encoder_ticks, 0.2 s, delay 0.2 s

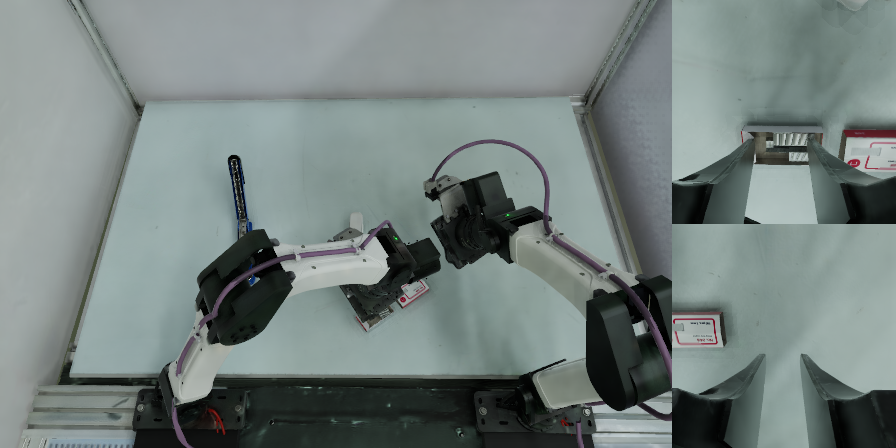R joints 19 82 48 -27 -8 -14, 289 -189 81, 43 29 -86, 59 -81 2, 29. L joints -63 122 89 -62 -20 -100, 198 -23 30, 27 23 -94, 59 -80 -2, 43. Camera -170 3 961, 51 4 -86, 2 -100 -4
2262,2979,2596,1746,1955,1884,29,1327,3438,3058,1343,1821,913,43

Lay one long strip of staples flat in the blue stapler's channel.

2262,2979,2596,1746,1955,1885,30,1327,3432,3053,1361,1818,912,44
